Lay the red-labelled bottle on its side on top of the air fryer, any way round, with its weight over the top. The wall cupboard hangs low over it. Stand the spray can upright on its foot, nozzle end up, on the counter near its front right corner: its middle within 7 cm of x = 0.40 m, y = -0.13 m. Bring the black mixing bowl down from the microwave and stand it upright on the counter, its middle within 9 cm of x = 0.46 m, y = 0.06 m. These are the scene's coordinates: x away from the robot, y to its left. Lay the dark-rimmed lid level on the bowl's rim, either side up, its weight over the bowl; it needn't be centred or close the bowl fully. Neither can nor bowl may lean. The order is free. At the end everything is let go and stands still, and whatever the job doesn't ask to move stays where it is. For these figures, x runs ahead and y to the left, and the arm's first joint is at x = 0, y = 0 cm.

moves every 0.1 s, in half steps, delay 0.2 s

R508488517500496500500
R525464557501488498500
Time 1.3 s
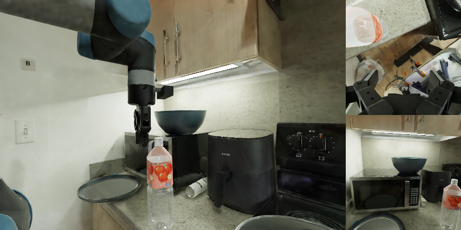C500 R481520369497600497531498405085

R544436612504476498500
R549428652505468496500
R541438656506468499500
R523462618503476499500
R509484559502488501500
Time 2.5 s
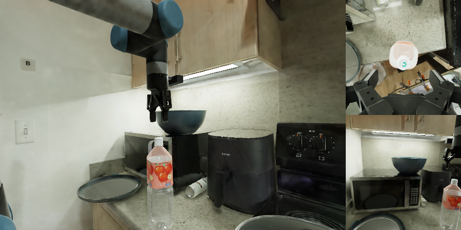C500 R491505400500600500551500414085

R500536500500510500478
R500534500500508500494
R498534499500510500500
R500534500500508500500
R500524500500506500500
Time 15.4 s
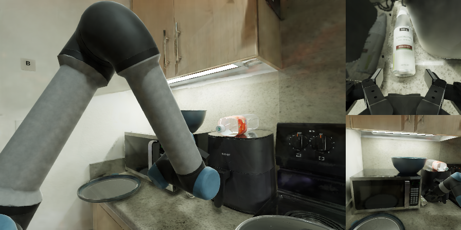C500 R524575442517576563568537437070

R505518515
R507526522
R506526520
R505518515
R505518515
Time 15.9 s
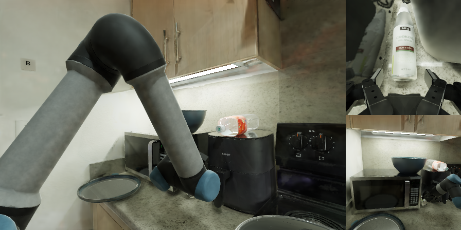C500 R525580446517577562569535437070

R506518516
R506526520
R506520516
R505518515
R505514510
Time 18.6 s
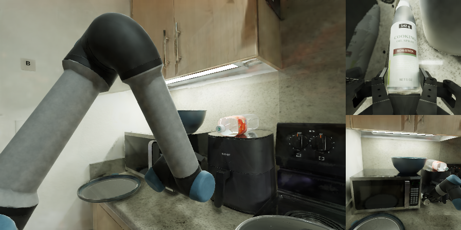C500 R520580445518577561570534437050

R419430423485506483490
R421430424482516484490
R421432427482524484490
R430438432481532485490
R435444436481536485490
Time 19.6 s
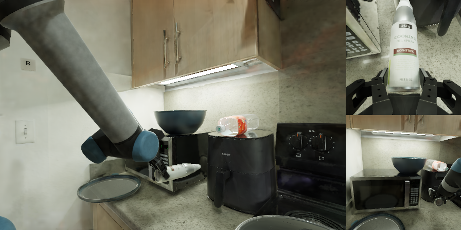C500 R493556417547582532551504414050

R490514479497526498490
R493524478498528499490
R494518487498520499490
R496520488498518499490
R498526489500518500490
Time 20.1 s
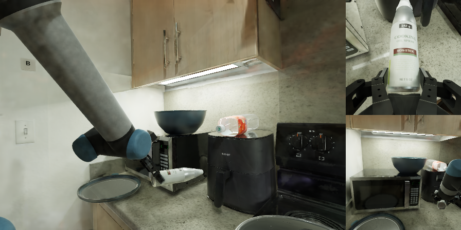C500 R490558412554582519533500406050

R499532487500524500490
R500530488500522500490
R499530487498522499490
R499530487500522500490
R499532487500524500490
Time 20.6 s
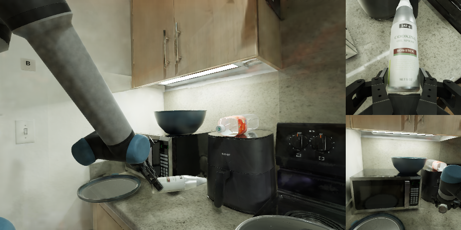C500 R490563409556582510518500402050

R500530488500522500490
R499530487500522500490
R499530487500522500490
R499532487500524500490
R500530488498522499490
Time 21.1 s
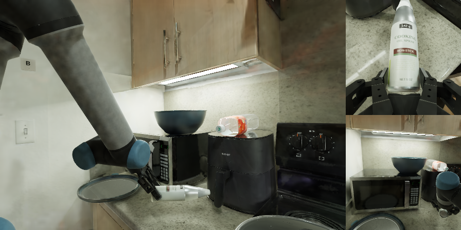C500 R490570406557582501501500400050

R500528488500522500490
R499528487500522500490
R499532487500524500490
R500530488498522499490
R500530488500522500490
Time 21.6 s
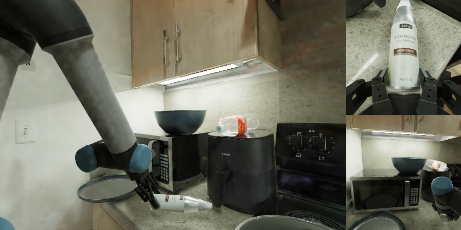C500 R490577403556582490483500402050

R499530487500522500490
R499532487500524500490
R500530488498522499490
R500522493500512500490
R499516497
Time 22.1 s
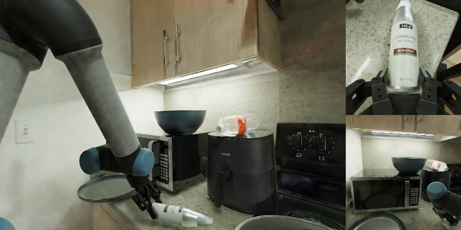C500 R489583400554582480466500406050

R500512500
R501514498
R501510498
R501506498
R499502497498500499530
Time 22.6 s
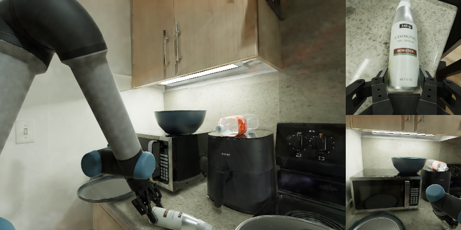C500 R490586400553582479462501407050

R499502497498500499530
R498502499498500499531
R500502500500500500523
R507494497506500516510
R513488494512500529500
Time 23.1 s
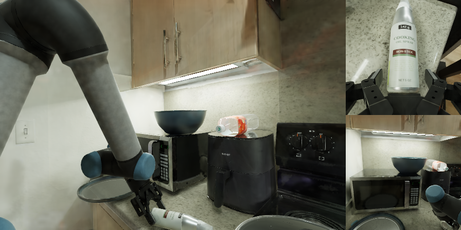C500 R490587400553582478462500407076

R520482492518500543500
R520482492518500543500
R521480490518500543500
R520480492516500541500
R520480492518500543500
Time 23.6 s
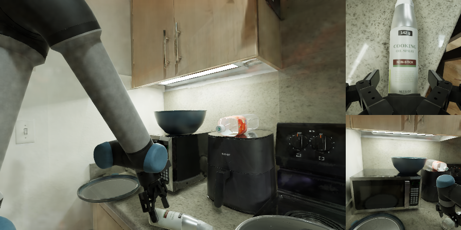C500 R493584398531594487462500407081

R520478494518500543500
R515486495511500527500
R507490500505500510500
hold
hold
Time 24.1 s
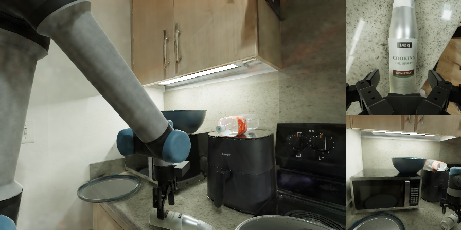C500 R496581397503600498462499407081

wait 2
R508508498506502513500
R515516495511502527500
R515516495511500527500
R513516494511500527500
R516518494512500529500
R516516494511502527500
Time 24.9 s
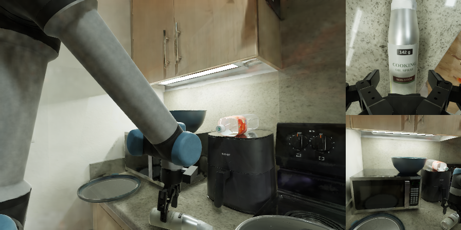C500 R498583396490599504462500408081

R517516497511500527500
R515516495511500527500
R517516497511500527500
R513514494511500524500
R515514495509500523500
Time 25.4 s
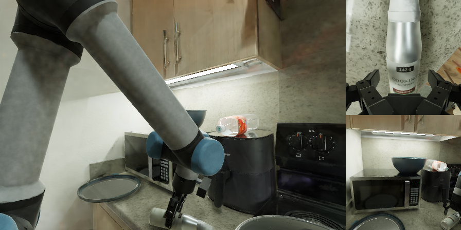C500 R502586395469594513462500408081

R516516494510500525500
R511512498507500519500
R506506499503500509460
R502502501502500501460
R503500499500500500460
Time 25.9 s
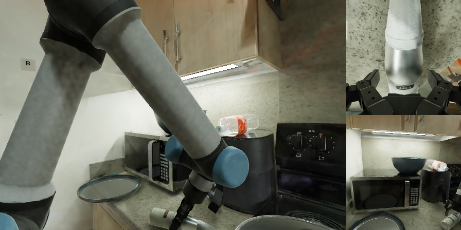C500 R504589394454587519462500408080

R502500501500500500460
R500500500500500500460
R500502500500500500460
R500502500500500500460
hold
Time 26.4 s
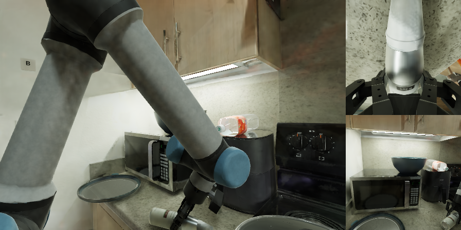C500 R504589394454587519462500408050

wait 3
R501468498494500487490
R501438498488500471490
R501442498489500473490
R500474500494500487490
hold
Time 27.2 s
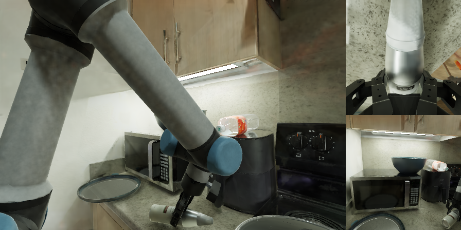C500 R505583394463592515462500408050

hold
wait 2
R510488485493502486490
R519478467485504471490
R525468454481504459490
R526468453480504458490
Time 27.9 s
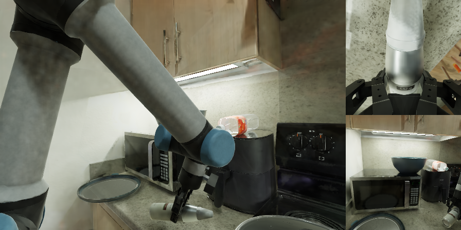C500 R506580392470595512461499408050

R525468454479504460490
R528468454479506460490
R524468456479504460490
R526468457480504458490
R522470459479504460490
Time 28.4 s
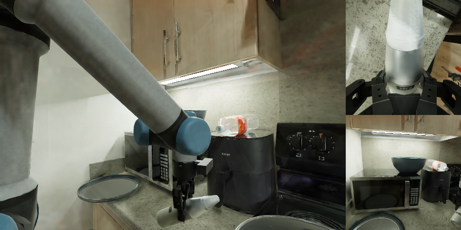C500 R512574382501600496457497410050

R522472462480504461490
R517476466480504461490
R518476469480504458490
R517478470480504458490
R516480472479504460490
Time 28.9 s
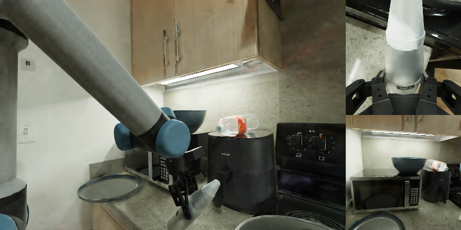C500 R517567373531593480453497412050

R515482474479504460490
R515482474479504460490
R515482474479504460490
R513482473480504461490
R512482474479506460490
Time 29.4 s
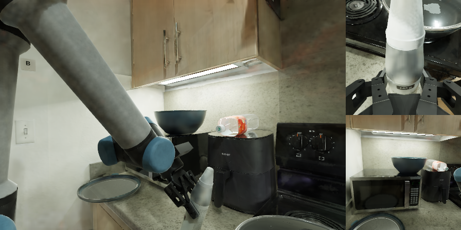C500 R520563367558574465450498414050

R513482473479506460490
R508488484486504474490
R503496492495500490490
hold
hold
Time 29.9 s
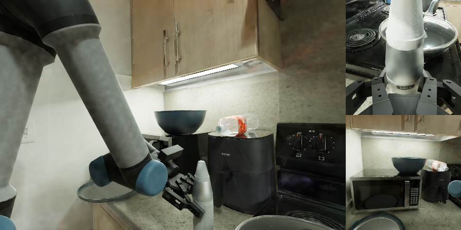C500 R523559362573550454446500416050

hold
hold
R501510498
R501522498
R500530500
R500530500
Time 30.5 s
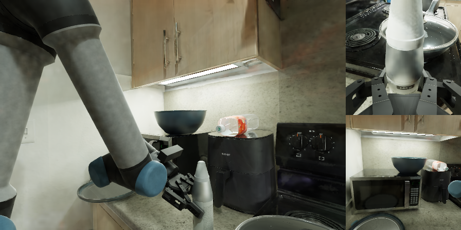C500 R523560362573550454447501415050

R500528500
R500530500
R500530500
R500530500
R500522500
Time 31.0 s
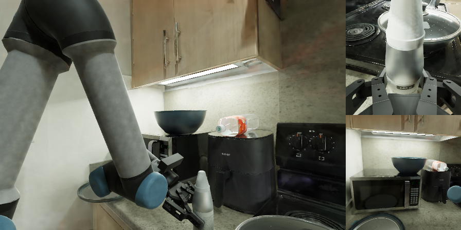C500 R523566362573550454447500415050

R498518499
R498508499
R500506500
R500500500500500500518
R500500500500500500518
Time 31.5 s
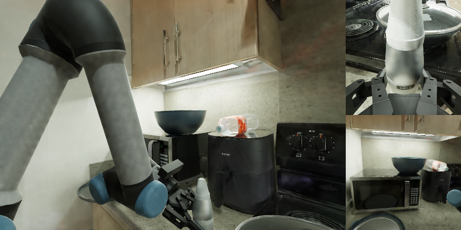C500 R523570362573550454447500415050

R500498500500500500531
R502498501500500500525
R483486511500500500512
R467474521
R442454538
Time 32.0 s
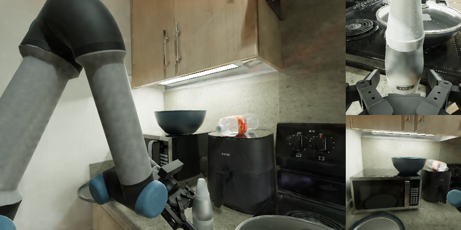C500 R523570362573550454447500415080

R431444548
R448458535
R477480516
hold
hold
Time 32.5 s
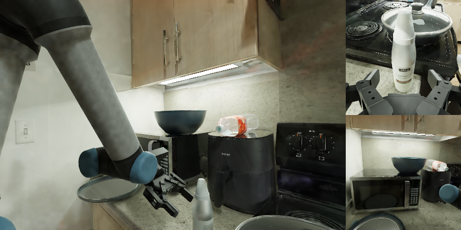C500 R511562369573550454447500415081

hold
R485466533509500508500
R472432565521500516500
R460404591529500521492
R460406591531500522492
R459406592528500523488
R459404592530500524495
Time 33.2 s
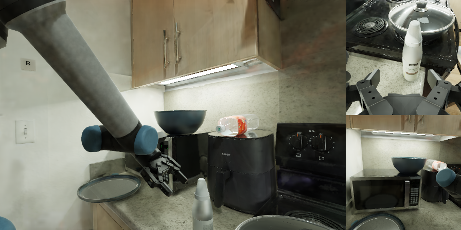C500 R506551380568562461446505416076

R457404591529500521492
R458404590531498522500
R457406591529498521492
R457404591530498524495
R455404590528500523492
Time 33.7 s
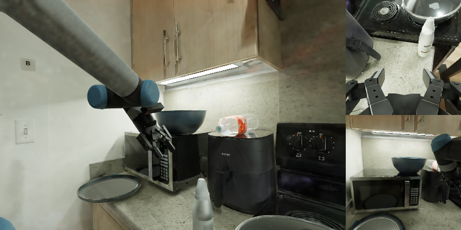C500 R497530400555580477445514418064

R455404590528500523495
R457406591528500523491
R457406591530500524495
R466408595528500523493
R474410598526500522500
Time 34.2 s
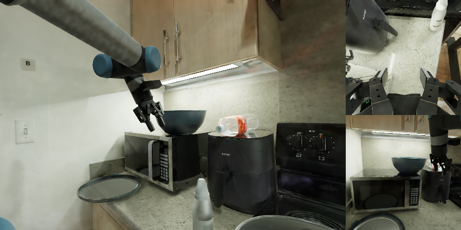C500 R488508421539592497442522421053

R493416605523500520500
R505422609521500519500
R520426611521500516500
R526430613519500515500
R519458573512500510500
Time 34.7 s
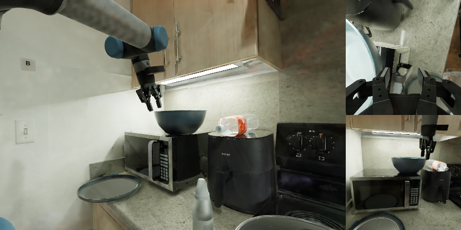C500 R485488444525596515438528426048

R510484533504500505500
hold
hold
hold
hold
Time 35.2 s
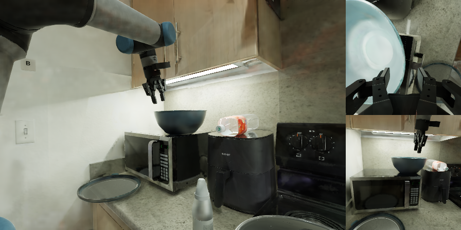C500 R488481455520596522437529428048

R502514501500500500495
R504524505500500500495
R506534506500500500495
R506532506
R506536506
R506534506
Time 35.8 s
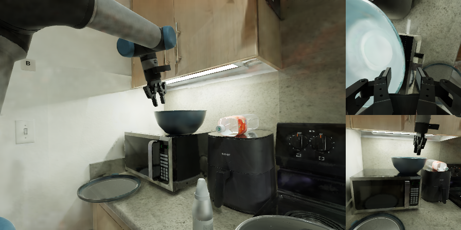C500 R489485456520596522437529428043

R507532504
R507532504
R507534507
R507536507
R506528506
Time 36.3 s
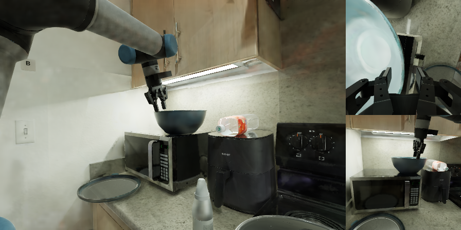C500 R490491457520596522437530428042

R507528504
R506530506
R507536507
R506530506
R503518502499500502460
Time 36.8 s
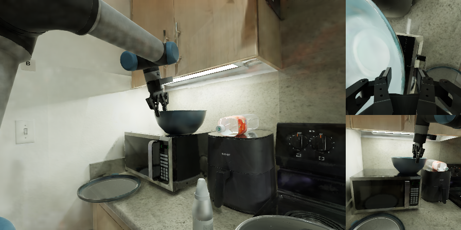C500 R491497459520596522437530428042

R500508500499500502460
R500504500500500500460
R502504501500500500476
R500502500500500500492
R498500499500500500495
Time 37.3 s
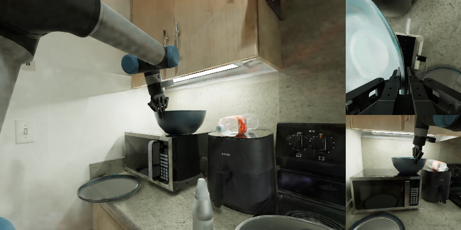C500 R491500459519596522437529428007

R500502500500500500495
R500500500500500500495
hold
hold
hold
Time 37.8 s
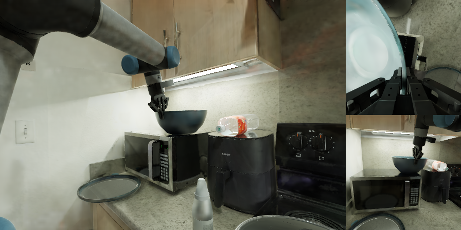C500 R492500459519596522437529428005

hold
R478466479
R455430459
R459436464
R481466485
R500492500
R502494501
R502494501
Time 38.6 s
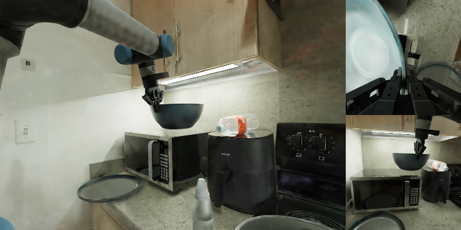C500 R486492454519596522437529428005

R500494500
R500496500
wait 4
R500496488
R496490455
R490484405
R481484358
R470492323
R456510301
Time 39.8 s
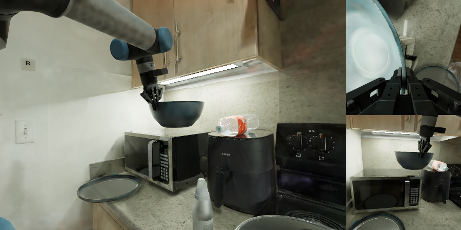C500 R485489444519596522437529428005

R442532292
R435554297
R431572314
R433584339
R440584372
